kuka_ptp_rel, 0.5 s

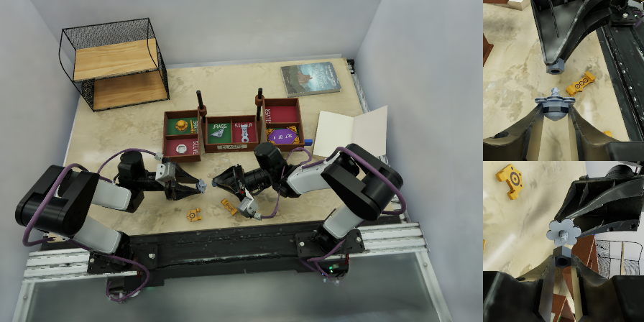R joints 41 89 24 34 -54 -101, 185 14 100, -16 94 -30, 22 33 92, 20. L joints -17 90 13 54 73 21, 189 80 87, -2 -99 -11, -100 1 2, 28. Camera -166 -35 902, 47 -3 -88, -8 -100 -1

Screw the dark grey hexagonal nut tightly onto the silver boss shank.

R: PTP_REL {A1 1.53, A2 1.25, A3 -0.24, A4 2.88, A5 1.84, A6 1.70}
R: GRIP(0.0)
L: GRIP(0.3)
